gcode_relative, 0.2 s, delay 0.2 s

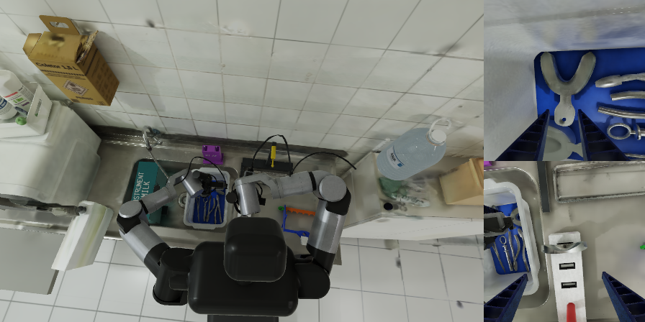R 289 -10 275, 25 -1 -97, -14 -99 -3, 92. L 400 176 45, 19 -26 -95, -98 4 -21, 37. Camera 53 12 1326, 37 0 -93, 2 -100 1

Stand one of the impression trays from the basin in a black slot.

T1 G91 G1 X0.0 Y0.0 Z0.0 A0.0 B0.0 C0.0 S91.7
T2 G91 G1 X-0.5 Y0.3 Z-0.5 A0.0 B0.0 C0.0 S37.7
